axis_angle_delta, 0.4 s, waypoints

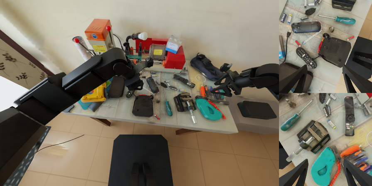R 477 -386 198, 26 33 -91, 79 -62 0, 63. L 477 27 234, 12 -40 -91, -96 -29 0, 66. Base. Camera 216 25 594, 49 -1 -87, 0 -100 1

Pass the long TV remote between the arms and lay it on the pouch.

right position: 0.0 0.0 0.0; rotation: -0.71 -0.54 0.46 0.1; gripper: 6.4
left position: 0.0 0.0 0.0; gripper: 6.6
base: 2.0 0.2 0.3
